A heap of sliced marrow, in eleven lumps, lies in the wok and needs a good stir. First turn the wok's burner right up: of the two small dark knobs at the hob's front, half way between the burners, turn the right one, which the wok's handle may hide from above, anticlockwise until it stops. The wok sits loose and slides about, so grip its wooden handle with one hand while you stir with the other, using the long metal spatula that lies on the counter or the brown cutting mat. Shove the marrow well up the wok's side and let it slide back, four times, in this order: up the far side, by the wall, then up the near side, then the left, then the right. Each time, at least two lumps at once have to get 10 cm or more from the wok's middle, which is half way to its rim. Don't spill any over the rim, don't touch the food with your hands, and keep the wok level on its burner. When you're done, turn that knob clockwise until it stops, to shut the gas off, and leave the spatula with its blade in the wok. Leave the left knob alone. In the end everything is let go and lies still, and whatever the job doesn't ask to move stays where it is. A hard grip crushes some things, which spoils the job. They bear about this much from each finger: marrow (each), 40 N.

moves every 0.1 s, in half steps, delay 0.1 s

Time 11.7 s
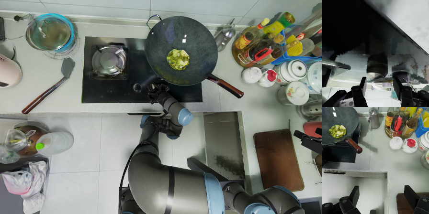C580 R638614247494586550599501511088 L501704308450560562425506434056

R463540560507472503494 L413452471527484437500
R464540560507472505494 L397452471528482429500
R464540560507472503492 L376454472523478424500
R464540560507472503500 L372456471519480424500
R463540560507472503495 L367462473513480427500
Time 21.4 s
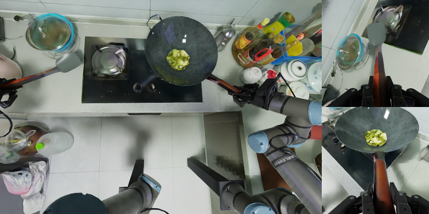C580 R602659295453574548571500570037 L365648295513579559540551423029

L608414520512528551490
L612418522511528547490
L617422523511528545490
L619428523508528541490
L621430522506528542490
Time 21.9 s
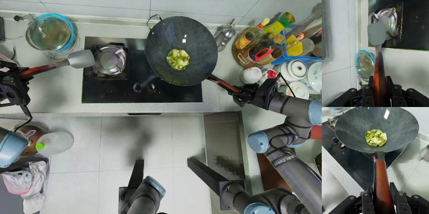C580 R602659295453574548571500570037 L390629300497576565500566424029

L623440522506528540490
L627446521506528538490
L631456525503528534490
L633458525503526534490
L633462525503526532490
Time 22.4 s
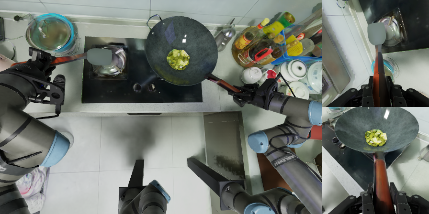C580 R602659295453574548571500570037 L419616305490571570464563431029

L633462523503528532490
L633462525500528530490
L633462525500528530490
L631456525502528528490
L629448523502530526490
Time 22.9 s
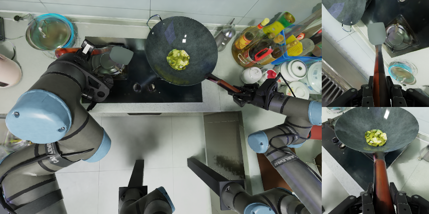C580 R602659295453574548571500570037 L450608311489567573436551443029

L629444523502530526490
L629444523502528524490
L629458523502528524490
L629468525500530524490
L633488525498532525490
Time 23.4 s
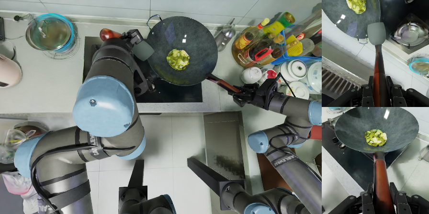C580 R602659295453574548571500570037 L479597316493565576416537461029

L635498526498532525490
L635516524499532522490
L633524525499534522490
L631536525499536522490
L629540525500538524490
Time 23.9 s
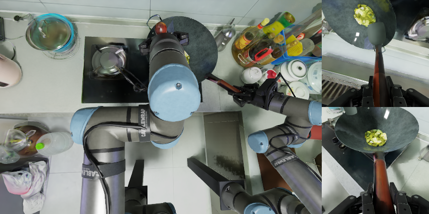C580 R602659295453574548571500570037 L510599322502565576403520485029

L623540522502540524490
L618534521502544524490
L595536516503540520490
L575540515503534518490
L542540508501520510490
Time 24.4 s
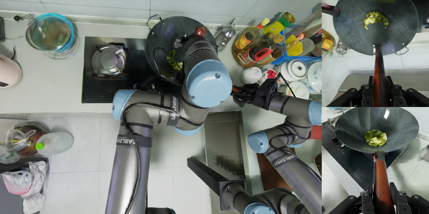C580 R602659295453574548571500570037 L536608327514566574401502517029

L523536505501512506490
L506518501
L502510500
hold
hold
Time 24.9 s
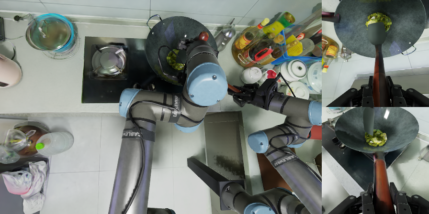C580 R602659295453574548571500570037 L540613328517566574403498524029

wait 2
L501506480
L502512459502498502490
L502518421505496503490
L503520398509494503490
L501530383518494501490
L499538385526496500490
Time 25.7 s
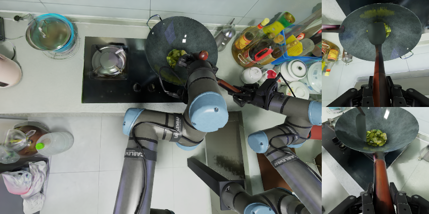C580 R602659295453574548571500570037 L540618313514563576403496522029

L498554405534498499490
L497562426534500499490
L498572458534500499490
L498574476532500499490
L502572502528500498490
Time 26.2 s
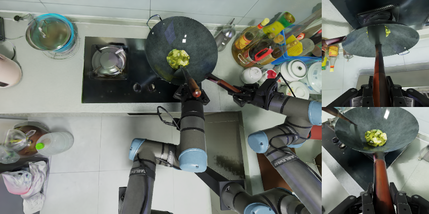C580 R602659295453574548571500570037 L540629295514543589402491519029

L502566514522500499490
L502558530518500499490
L501552534516500500490
L502544540518500499490
L502538540518500499490
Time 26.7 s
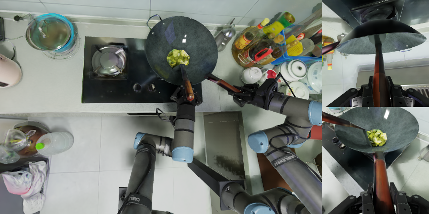C580 R602659295453574548571500570037 L540644300514524596402489517029

L503534544520500499490
L501534544518500499490
L501530546520500499490
L501528546518500499490
L503526548520500497490
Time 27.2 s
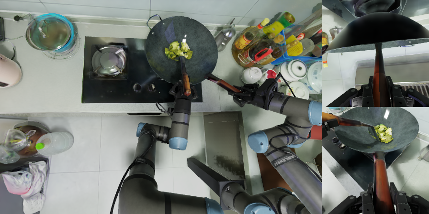C580 R602659295453574548571500570037 L541652309514509599402487515029

L503524550518500497490
L503518548518500497490
L501512546516500500490
L500504540512500500490
L502500538508500501490
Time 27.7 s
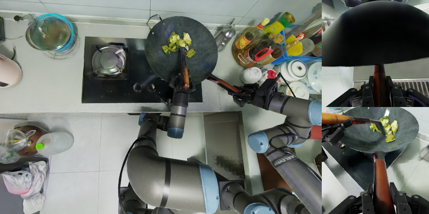C580 R602659295453574548571500570037 L542655319514495599402487514029

L500498528
L501500522504500499490
L500502512
L499504506
L498504502
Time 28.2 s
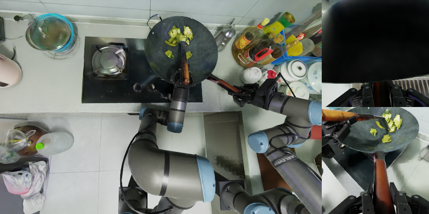C580 R602659295453574548571500570037 L542654325515490598402486513029

L498504502
L498504502
L498504502
L498504502
L498504502
L498504502
L500504502
L500504502
L500504502
L498504502
L498490488484500500490
L498478474468500503490
L499454480458500502490
L502442500456500503490
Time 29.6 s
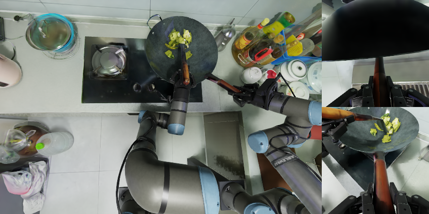C580 R602659295453574548571500570037 L541652323514503599402487515029

L501440522456500503490
L502446530458500502490
L502450542460500502490
L503450546462500502490
L501452550462500502490
